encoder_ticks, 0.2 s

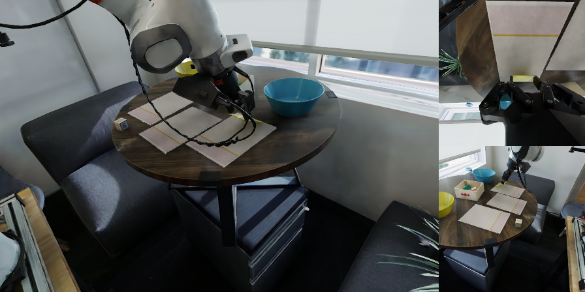R joints -14 17 -3 -120 19 159 -33, 643 -186 59, 38 0 -93, 1 100 0, 59. Camera 232 -584 382, 51 62 -60, 71 -69 -11
1891,2246,2018,677,2270,3862,1668,59

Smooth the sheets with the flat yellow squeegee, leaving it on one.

1887,2225,2020,647,2276,3869,1657,19
